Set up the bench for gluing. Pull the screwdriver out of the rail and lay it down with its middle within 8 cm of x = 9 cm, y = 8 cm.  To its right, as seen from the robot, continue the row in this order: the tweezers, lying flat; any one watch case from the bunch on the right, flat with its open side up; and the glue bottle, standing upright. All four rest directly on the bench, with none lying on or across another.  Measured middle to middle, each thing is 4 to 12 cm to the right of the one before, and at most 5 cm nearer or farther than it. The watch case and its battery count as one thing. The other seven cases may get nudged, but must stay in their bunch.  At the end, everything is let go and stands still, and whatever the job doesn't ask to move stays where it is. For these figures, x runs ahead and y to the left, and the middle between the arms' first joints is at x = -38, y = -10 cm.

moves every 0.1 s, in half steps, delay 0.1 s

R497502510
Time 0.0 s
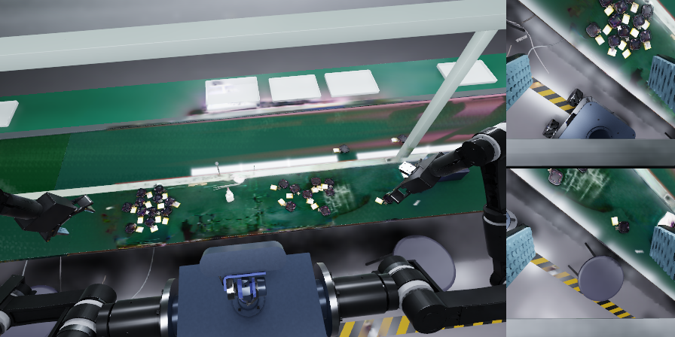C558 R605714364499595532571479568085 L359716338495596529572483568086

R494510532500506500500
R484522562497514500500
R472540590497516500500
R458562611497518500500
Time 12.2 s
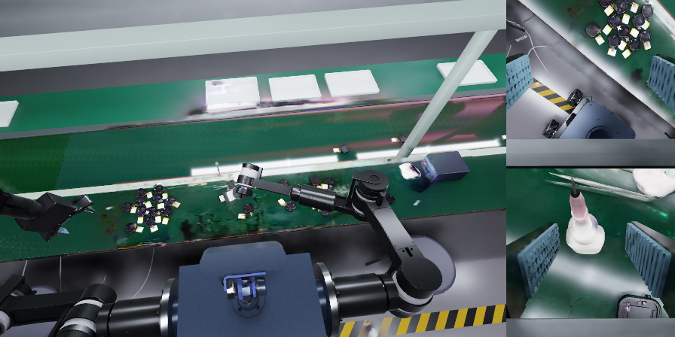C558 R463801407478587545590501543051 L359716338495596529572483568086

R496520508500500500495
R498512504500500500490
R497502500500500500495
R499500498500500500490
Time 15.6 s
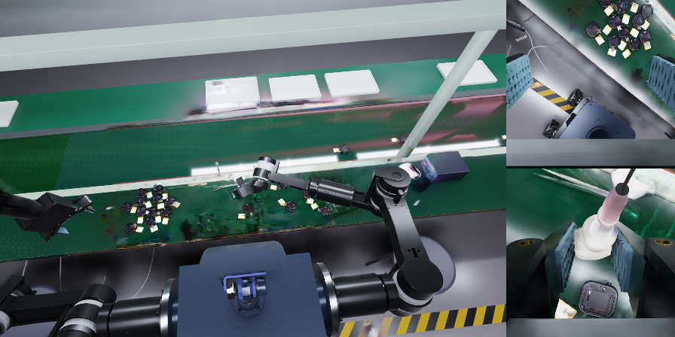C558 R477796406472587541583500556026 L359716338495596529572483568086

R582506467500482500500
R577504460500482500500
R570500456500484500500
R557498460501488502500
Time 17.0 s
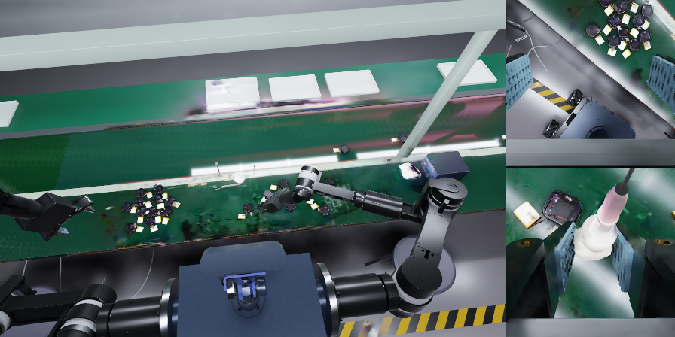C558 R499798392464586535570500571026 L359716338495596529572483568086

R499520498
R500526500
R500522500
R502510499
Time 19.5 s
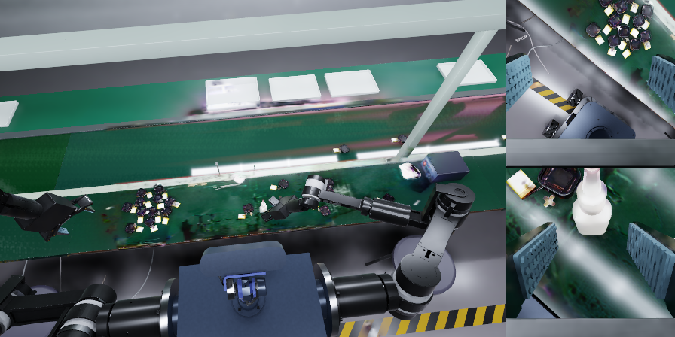C558 R504802386464586535570501571056 L359716338495596529572483568086

R505498496
R508494491
R515488487
R510492493
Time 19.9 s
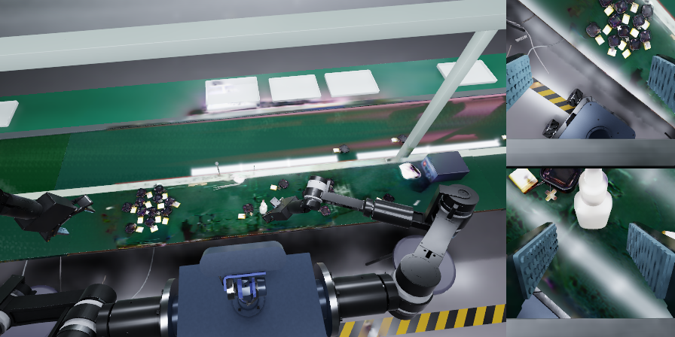C558 R506800384464586535570501572056 L359716338495596529572483568086

hold
hold
hold
R502492503497504500500
R504468512492518499500
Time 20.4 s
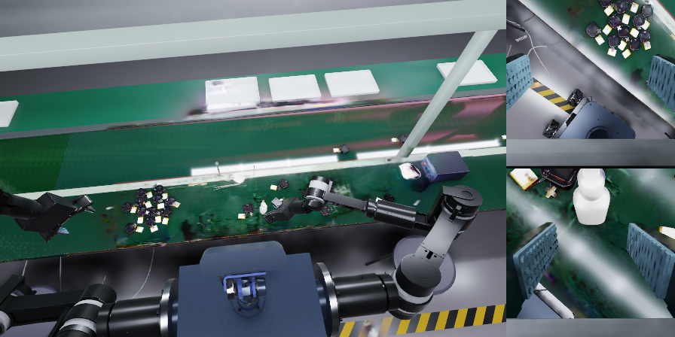C558 R507799384464587534571501571056 L359716338495596529572483568086

R504436519483534497500
R503406515479542495500
R506380501480548493500
R509366481480550490500
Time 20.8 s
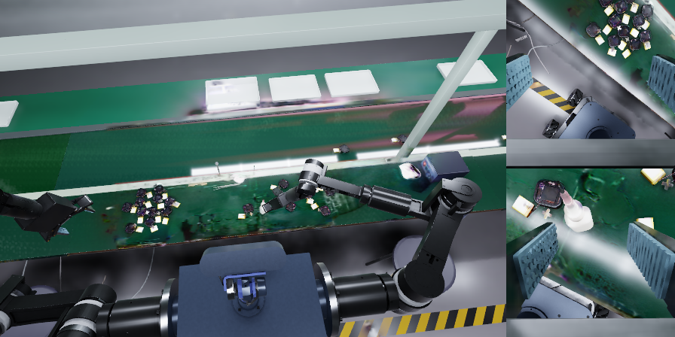C558 R509781386478593530590507543056 L359716338495596529572483568086

R510364460483546487500
R512376449489540488500
R512400452494530489500
R509438468497516492500
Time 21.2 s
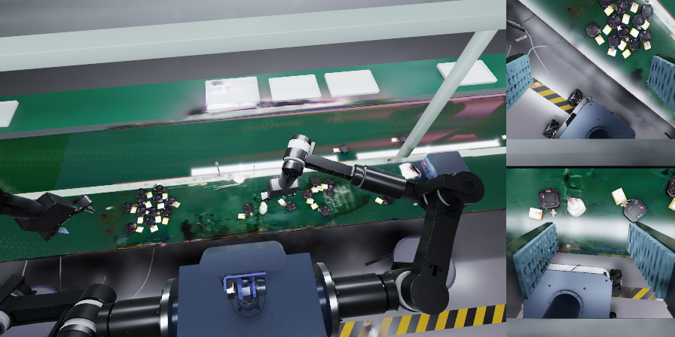C558 R512756377495597524599502512056 L359716338495596529572483568086

R503476488
R499496498
hold
hold
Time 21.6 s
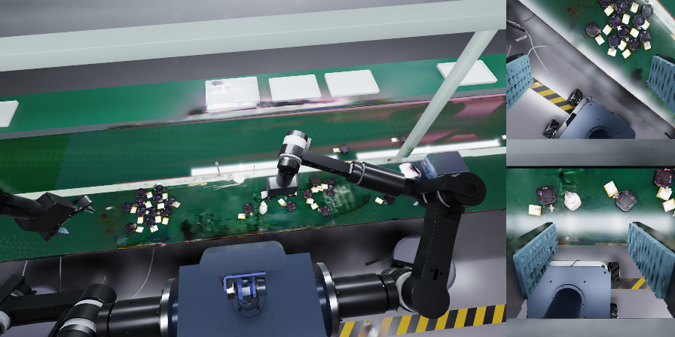C558 R513753375497597524599501510056 L359716338495596529572483568086

hold
L504500505
L511504519502498496500
L521508539501496492500
L533512555500494487500
L545518571503492483500
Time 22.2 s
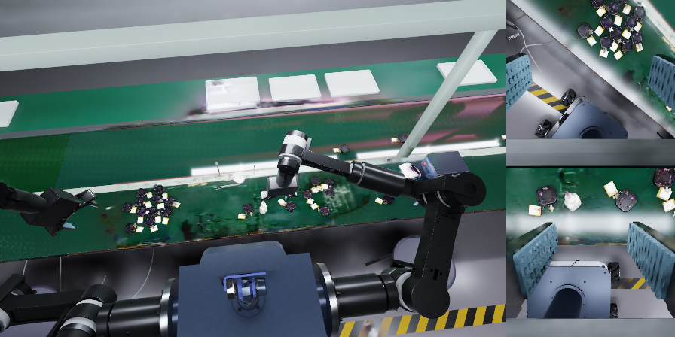C558 R513753375497597524599501510056 L363717346499595530568478570086

L559524586502490479500
L569532596501486474500
L580540605500484470500
L591550609498482467500
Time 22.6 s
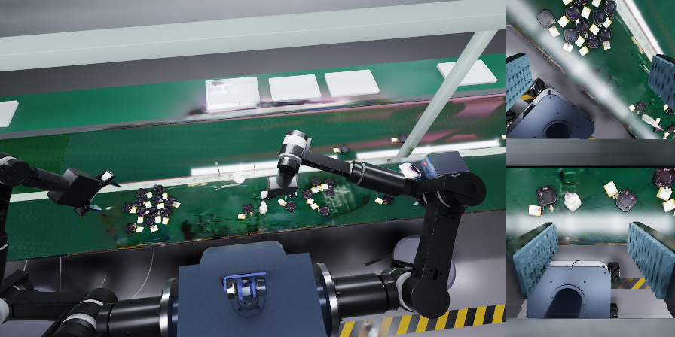C558 R513753375497597524599501510056 L377723367515593533554465576086

L598558612495478464500
L603566613493476460500
L606574610492472459500
L608582606491468457500
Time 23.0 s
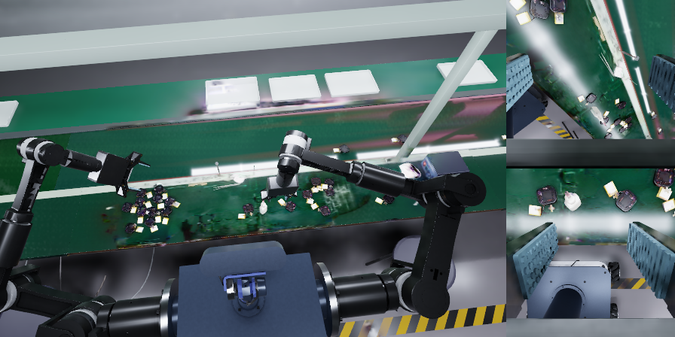C558 R513753375497597524599501510056 L399737392536587535525455586086

L606588600488466457500
L602592594484464457500
L596596586482464459500
L586600576483464460500
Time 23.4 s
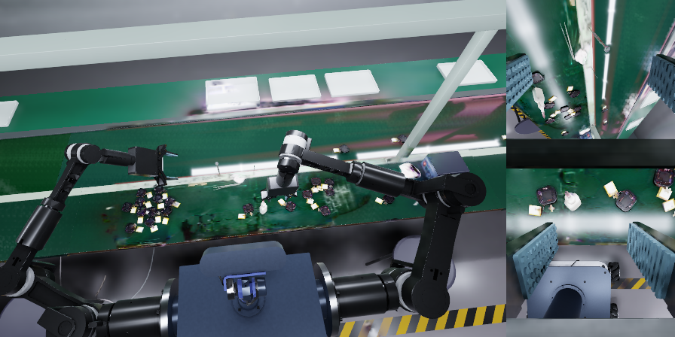C558 R513753375497597524599501510056 L421756414553576538486463592086

L576600566483462463500
L565598554482464466500
L555594544483466470500
L543586535484468475500
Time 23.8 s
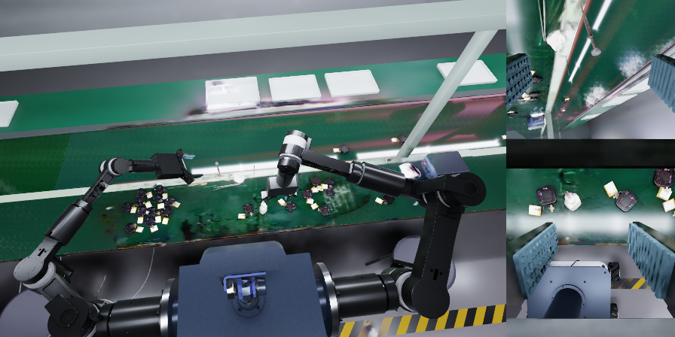C558 R513753375497597524599501510056 L435777427560566546453483586086

L535576527486474478500
L526562518489478481500
L518546511493484488500
L511526504495492494500
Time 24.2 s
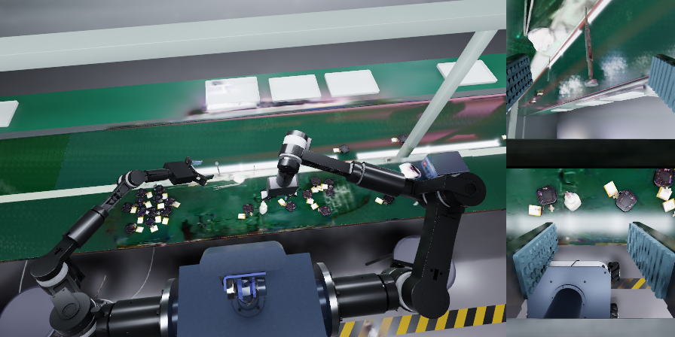C558 R513753375497597524599501510056 L440790432560562551437497578086

L506510501
hold
hold
hold
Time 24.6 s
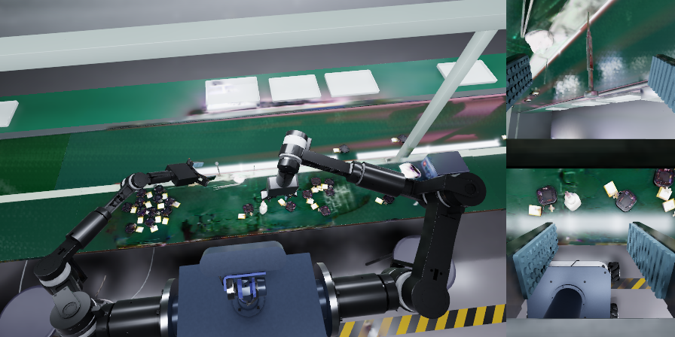C558 R513753375497597524599501510056 L441791432561562551436499577086

hold
L505500506500500500495
L510502510500500500495
L513502510500500500491
L513502510500500500491
L513504510500500500491
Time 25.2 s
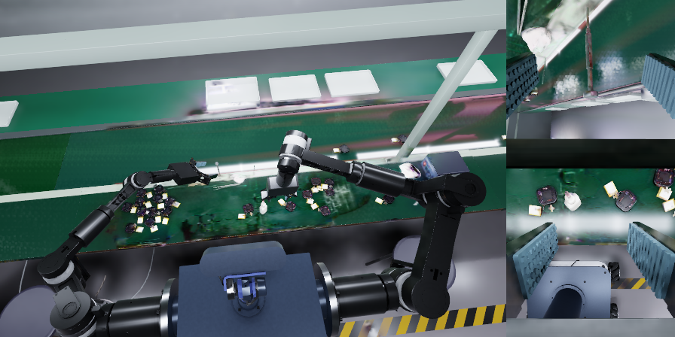C558 R513753375497597524599501510056 L443792434561562550436499577074

L513504510500500500491
L513502510500500500491
L513502510500500500491
L513504510500500500491
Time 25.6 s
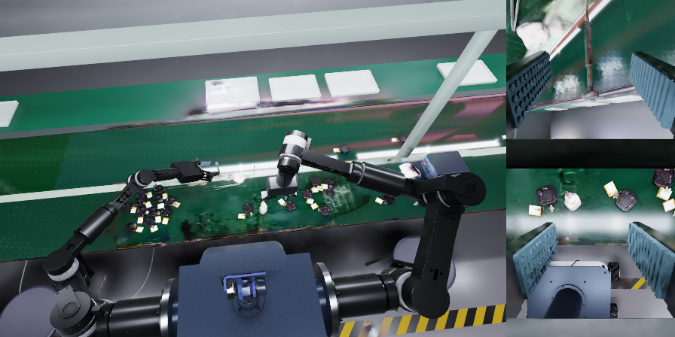C558 R513753375497597524599501510056 L446793436561562550436500577059

L513502510500500500491
L510500507500500500491
L509500506500500500491
L505502504500500500491
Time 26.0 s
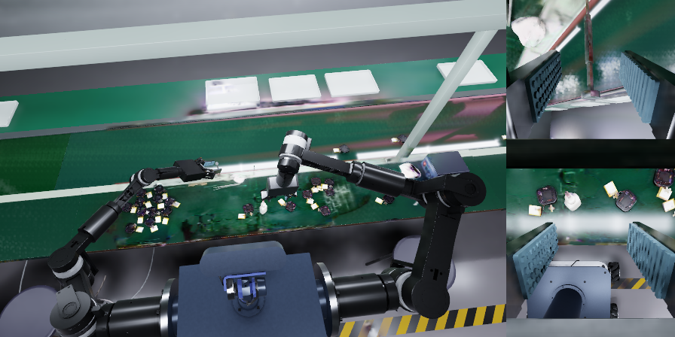C558 R513753375497597524599501510056 L448793438560562551436500577045

L503500500500500500491
L500500500500500500491
L500500500500500500491
L498500501500500500491
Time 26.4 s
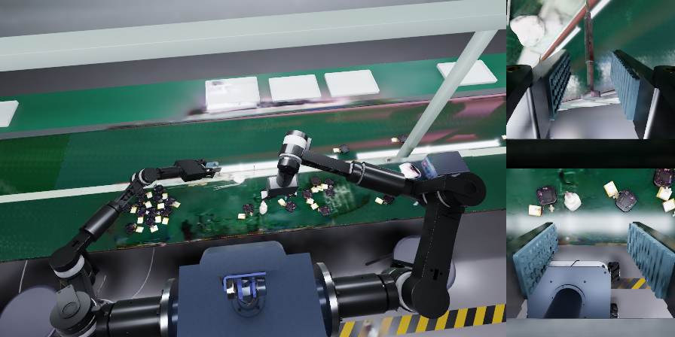C558 R513753375497597524599501510056 L448793438560562551436500577030

L500500500500500500491
L500500500500500500491
L500500500500500500491
L500500500500500500493
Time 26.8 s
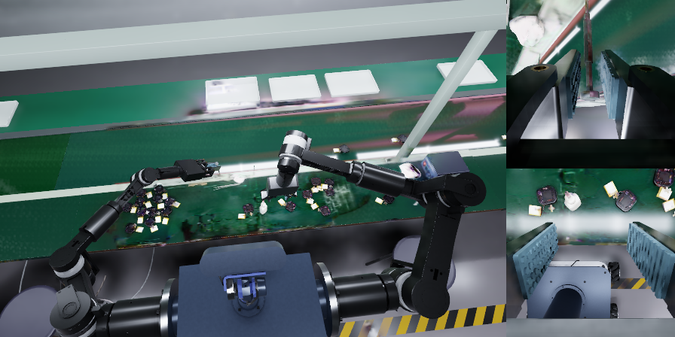C558 R513753375497597524599501510056 L448793438560562551436500577016

L500500500500502500494
L500500500500500500495
L500500500500500500495
hold
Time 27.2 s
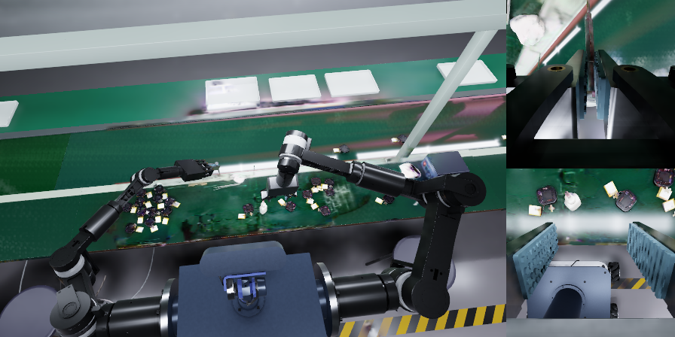C558 R513753375497597524599501510056 L449793438561562550436500577005

hold
hold
L501494502500500500506
L504488505
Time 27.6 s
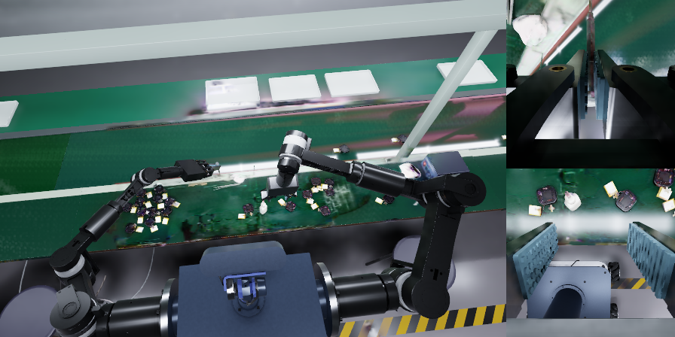C558 R513753375497597524599501510056 L449793438561562550436501577004

L504480502
L501472502
L500480503
L500478503
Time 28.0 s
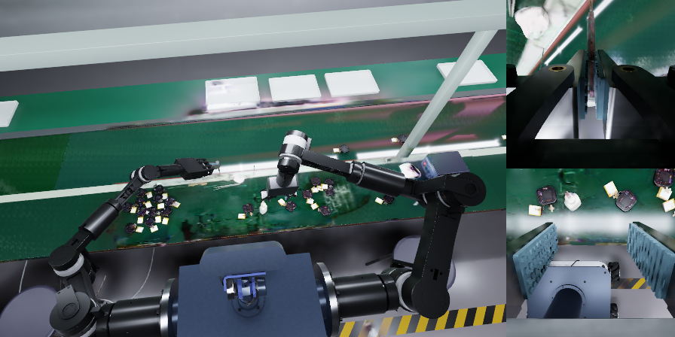C558 R513753375497597524599501510056 L450789438561562550437500577005

L500474500
L498480501
L498480501
L500476500
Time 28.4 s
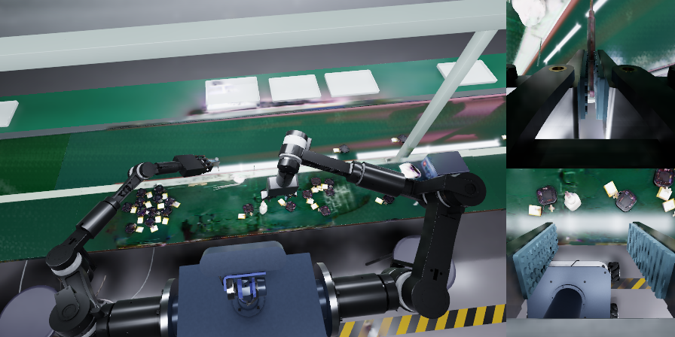C558 R513753375497597524599501510056 L449784439561562550436500577004

L500482500
L500494500
hold
hold
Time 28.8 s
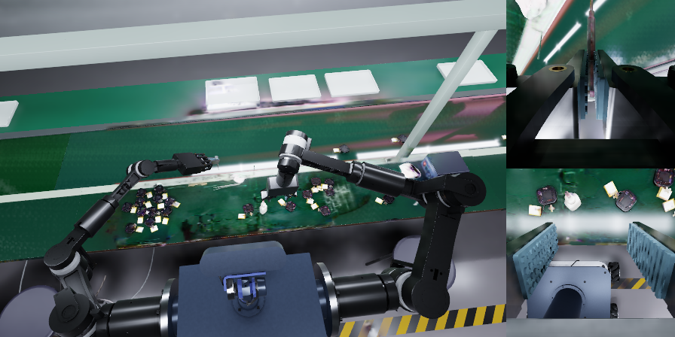C558 R513753375497597524599501510056 L449782439561561550436500577004

hold
L515500479502510506500
L553498426508534521500
L582500365516564543500
L576506320524588559500
L538514303529598570500
